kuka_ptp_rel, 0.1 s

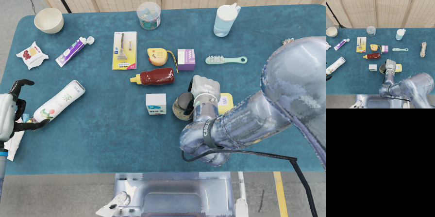R joints 108 -88 -1 -101 44 65 -7, 389 -56 104, -6 61 -79, 96 -17 -20, 83, tips -32 80 125, -44 150 130, -41 81 83, -51 85 62, -65 76 51. L joints -18 -68 11 -111 74 105 14, 337 354 227, 57 -38 -73, 83 27 50, 92, tips -17 71 137, -11 152 144, 11 77 95, 23 85 78, 40 86 69. Camera 150 0 715, 33 4 -94, 1 -100 -4

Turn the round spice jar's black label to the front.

R: PTP_REL {A1 -3.06, A2 0.58, A3 -2.27, A4 -1.67, A5 -9.87, A6 -0.06, A7 1.71}
R: GRIP(88.9)
L: GRIP(96.6)
